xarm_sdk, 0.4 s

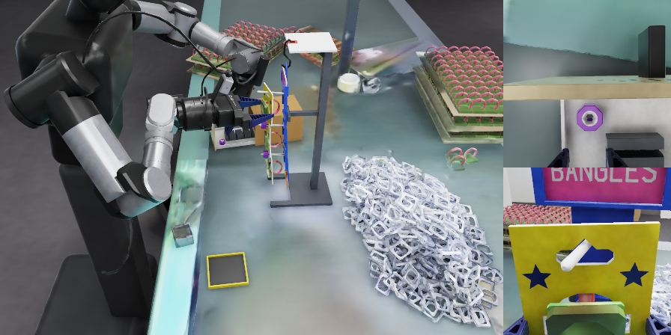R 443 21 317, 96 28 -3, 29 -96 0, 73. L 316 283 64, -34 -6 -94, -18 98 0, 26. Camera 384 -1032 962, 1 78 -63, 100 -2 -1
right.set_servo_cartesian([442.9, 21.3, 316.7, 178.4, -88.6, 18.2])
right.set_gripper_position(599)
left.set_servo_cartesian([316.2, 282.8, 64.0, 179.9, -20.2, -169.5])
left.set_gripper_position(212)

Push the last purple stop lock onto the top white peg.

right.set_servo_cartesian([442.9, 21.3, 316.8, 197.3, -88.6, -0.7])
right.set_gripper_position(686)
left.set_servo_cartesian([316.1, 282.6, 64.0, 180.0, -20.1, -169.6])
left.set_gripper_position(202)
